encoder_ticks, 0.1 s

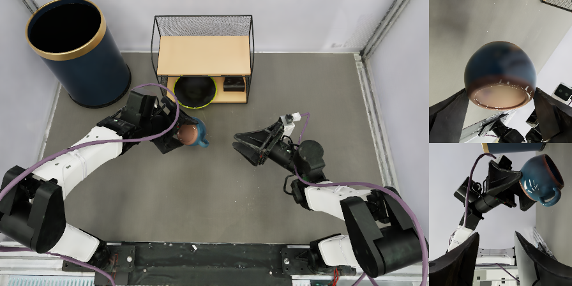R joints 17 85 19 66 -37 95, 291 -83 196, 59 81 0, -8 6 -99, 45. L joints -24 93 61 -17 16 -71, 347 70 129, 45 -51 -74, 49 -55 68, 82. Camera -33 -31 906, 40 2 -91, 1 -100 -1
2241,3016,2269,2797,1632,3129,45,1774,3110,2737,1853,2232,1237,82

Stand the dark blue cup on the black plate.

2241,3016,2269,2797,1632,3129,46,1787,3021,2589,2162,2290,1144,68
